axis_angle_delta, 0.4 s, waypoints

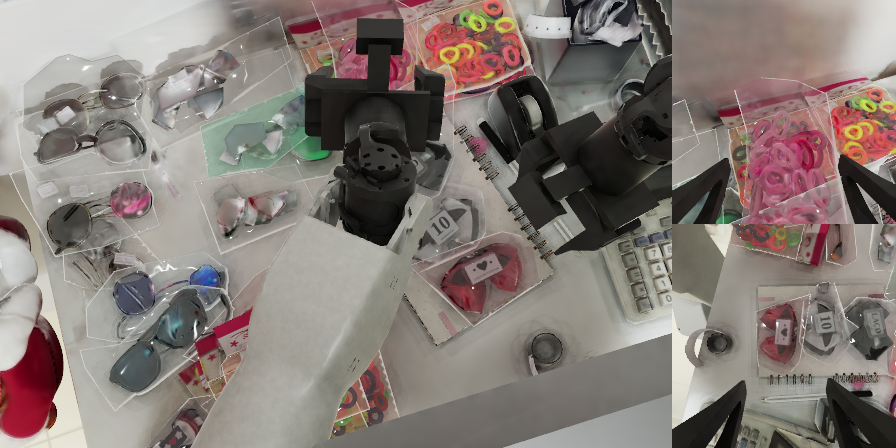R 338 -182 128, -11 45 -89, 97 24 0, 66. L 540 -77 83, 77 -24 -60, -30 -95 -1, 88. Camera 163 75 982, 25 -8 -96, -29 -96 0

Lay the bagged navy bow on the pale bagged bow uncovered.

right position: 0.0 0.0 0.0; rotation: 0.85 0.52 -0.06 0.4; gripper: 6.7
left position: -4.0 3.3 4.0; rotation: 0.26 0.94 -0.21 0.5; gripper: 9.0
